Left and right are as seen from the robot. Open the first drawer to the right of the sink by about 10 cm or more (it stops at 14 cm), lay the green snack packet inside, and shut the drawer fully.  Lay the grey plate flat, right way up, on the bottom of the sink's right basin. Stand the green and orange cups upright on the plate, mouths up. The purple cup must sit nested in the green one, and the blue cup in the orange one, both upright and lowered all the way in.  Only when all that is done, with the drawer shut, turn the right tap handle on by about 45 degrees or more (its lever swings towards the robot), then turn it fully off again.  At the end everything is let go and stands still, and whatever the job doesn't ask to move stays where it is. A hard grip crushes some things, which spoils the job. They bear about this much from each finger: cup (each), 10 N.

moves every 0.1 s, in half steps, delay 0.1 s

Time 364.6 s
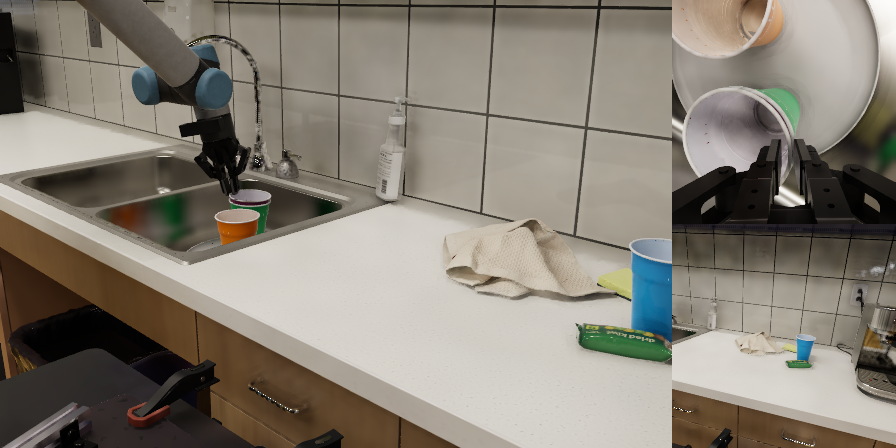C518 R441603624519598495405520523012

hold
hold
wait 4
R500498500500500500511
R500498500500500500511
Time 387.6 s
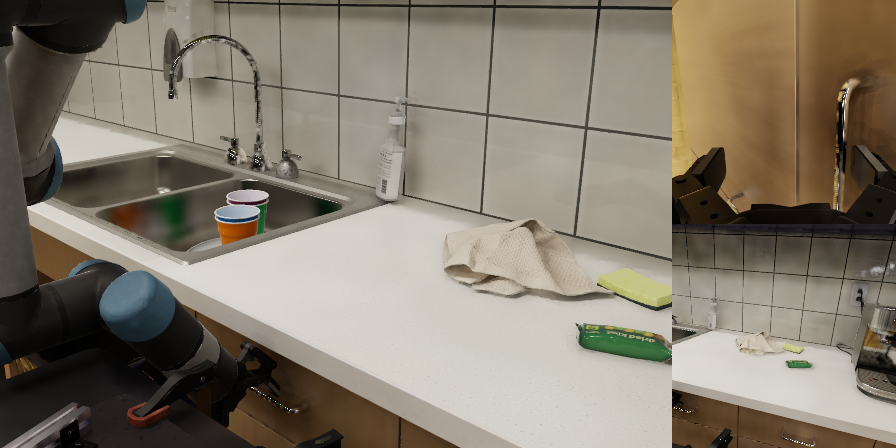C518 R471644466540582541557442558085

R493506495494500504500
R488498487493500506500
R487494484493500508500
R483492483492500510500
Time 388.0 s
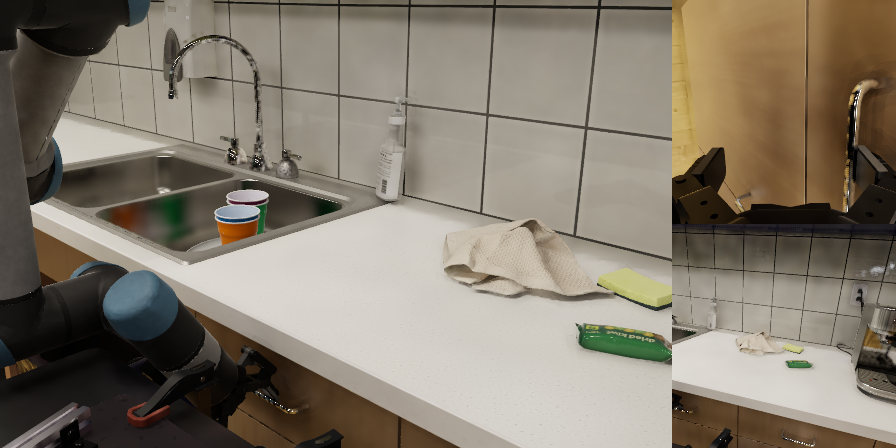C518 R470645465538584539559446560085

R481492482492500510500
R478492479490500509500
R479490477490500509500
R479490477490500509500
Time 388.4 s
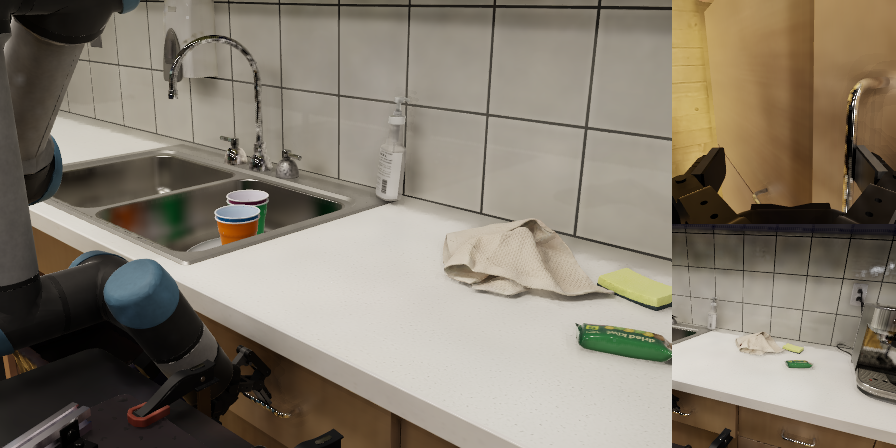C518 R467644462533588534562452563085

R481490477490500509500
R484492481491500507500
R485492483493500506500
R495488496500500500500
